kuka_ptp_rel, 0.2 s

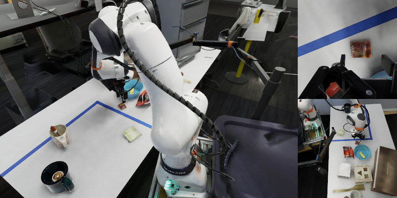R joints -18 31 -27 -121 25 147 65, 411 397 71, 0 0 -100, 62 78 0, 70. Camera -412 -4 797, 75 20 -63, 26 -97 0

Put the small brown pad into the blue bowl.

PTP_REL {A1 -0.96, A2 2.02, A3 1.12, A4 0.98, A5 1.06, A6 1.03, A7 -1.69}
GRIP(69.9)
